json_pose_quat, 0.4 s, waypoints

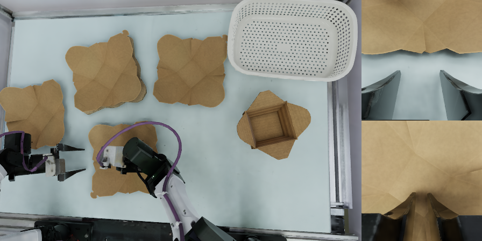R 255 79 20, 6 77 -63, 100 -8 -1, 18. L 244 248 34, 10 -84 -53, -99 -11 -1, 61. Camera 295 -193 872, 10 13 -99, 2 -99 -13
{"right": {"position": [0.255, 0.079, 0.020], "rotation": [0.293, -0.667, -0.610, -0.311], "gripper": 0.018}, "left": {"position": [0.244, 0.248, 0.034], "rotation": [0.318, 0.650, -0.587, 0.363], "gripper": 0.061}}

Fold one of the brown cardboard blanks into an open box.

{"right": {"position": [0.257, 0.089, 0.006], "rotation": [0.292, -0.668, -0.608, -0.316]}, "left": {"position": [0.240, 0.238, 0.024], "rotation": [0.328, 0.647, -0.582, 0.368], "gripper": 0.060}}
